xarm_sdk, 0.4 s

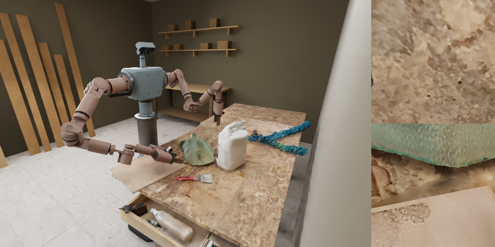R 438 -176 46, 40 78 -47, 89 -45 0, 82. L 429 405 116, 0 -1 -100, 65 -76 1, 82. Camera 1063 -1011 662, -53 78 -34, 83 56 0
right.set_servo_cartesian([438.2, -175.8, 45.9, 179.5, -61.7, 63.5])
right.set_gripper_position(847)
left.set_servo_cartesian([429.1, 404.6, 115.7, 179.6, 0.2, 40.5])
left.set_gripper_position(847)

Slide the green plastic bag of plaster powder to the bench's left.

right.set_servo_cartesian([457.5, -124.6, 36.2, 179.0, -61.9, 64.2])
left.set_servo_cartesian([426.9, 404.5, 113.7, 179.6, 0.2, 40.5])
